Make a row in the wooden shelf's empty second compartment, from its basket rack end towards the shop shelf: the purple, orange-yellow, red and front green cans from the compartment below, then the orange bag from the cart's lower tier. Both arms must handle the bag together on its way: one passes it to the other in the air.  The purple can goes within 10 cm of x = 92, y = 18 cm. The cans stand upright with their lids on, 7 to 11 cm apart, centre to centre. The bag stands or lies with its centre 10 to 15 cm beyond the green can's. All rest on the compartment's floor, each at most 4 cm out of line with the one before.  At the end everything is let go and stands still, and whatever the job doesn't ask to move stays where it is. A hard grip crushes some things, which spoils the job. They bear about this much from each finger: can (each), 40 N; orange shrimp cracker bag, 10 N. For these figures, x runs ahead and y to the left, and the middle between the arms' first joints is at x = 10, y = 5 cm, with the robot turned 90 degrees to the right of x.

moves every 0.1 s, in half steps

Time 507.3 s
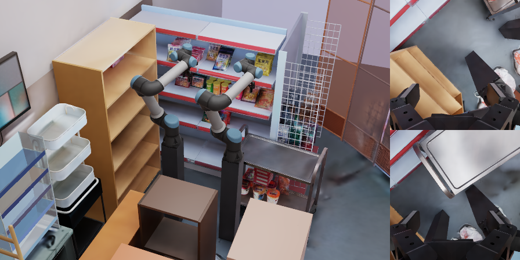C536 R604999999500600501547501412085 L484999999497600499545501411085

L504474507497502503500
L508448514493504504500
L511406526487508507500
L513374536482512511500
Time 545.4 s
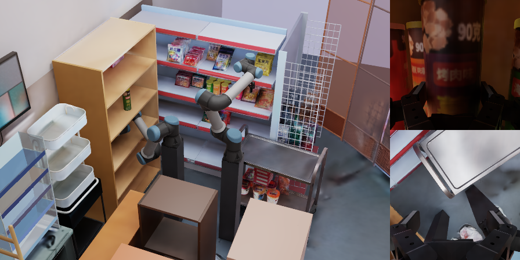C536 R604999999500600501547501412085 L288999999416500446446500584064

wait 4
L505502503
L520502513500496500490
L545504530500494500490
L579504550500490500490
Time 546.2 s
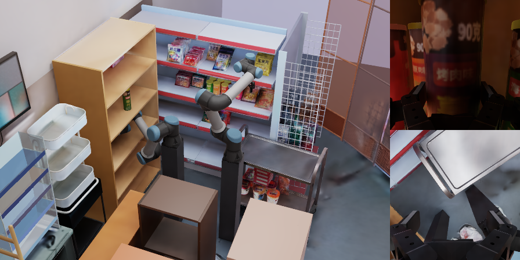C536 R604999999500600501547501412085 L290999999417500445445500583064

L613506568500486500490
L649506583500482500490
L685508593500480500490
L719510596500476500490
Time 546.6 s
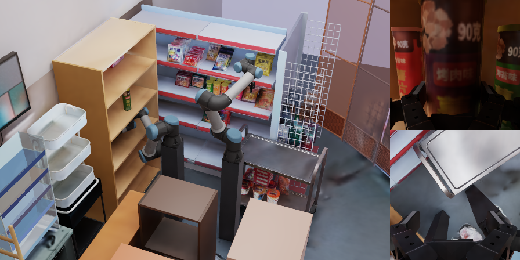C536 R604999999500600501547501412085 L306999999420500439439499580064

L750512595500474498490
L700510570498480499490
L719510563498478499490
L738510557498478499490
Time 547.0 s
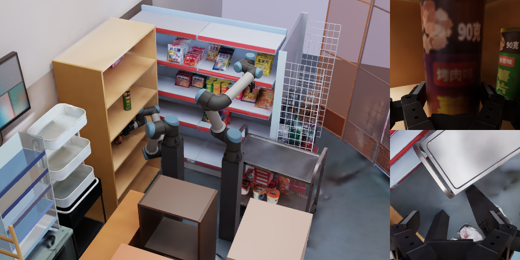C536 R604999999500600501547501412085 L333999999427500432432499573064

L769510551498474500490
L720508536498480500490
L734508528498478500490
L744508518498478500490
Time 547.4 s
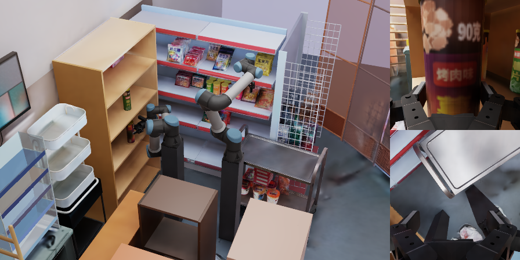C536 R604999999500600501547501412085 L361999999433500426426499567064

L764508508500476498490
L711506501500480498490
L711506493500480498490
L703506487498482500490
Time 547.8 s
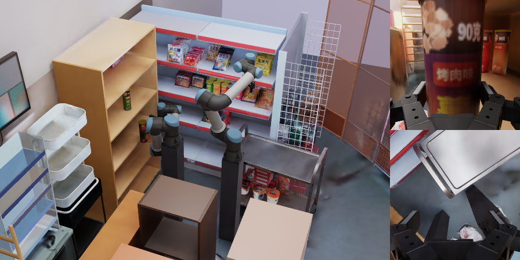C536 R604999999500600501547501412085 L389999999440501420420500560064

L702506481498482500490
L690506478498484500490
L663506477498486500490
L623504479498490500490
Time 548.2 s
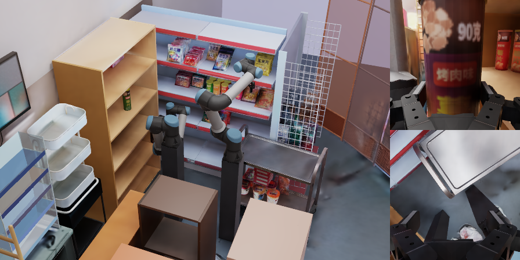C536 R604999999500600501547501412085 L412999999446501416416500554064

L578504484498492500490
L545502489
L522502490
L511502493
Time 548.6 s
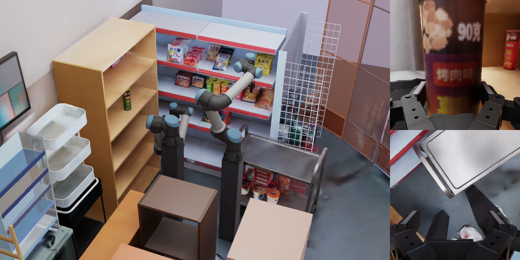C536 R604999999500600501547501412085 L419999999448501415415500552064

L505502495
L501502496
hold
hold
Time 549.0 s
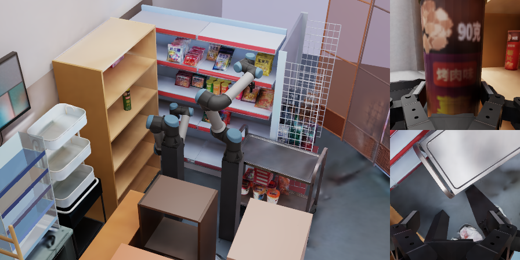C536 R604999999500600501547501412085 L420999999448500414414500552064

hold
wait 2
L477468483500504500490
L456436466500508500490
L435404447500512500490
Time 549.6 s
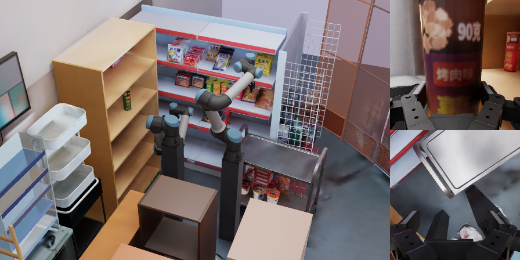C536 R604999999500600501547501412085 L418999999447500415415500553064

L419384434500514500490
L411370426500514500490
L405364421500514500490
L426394438500512500490
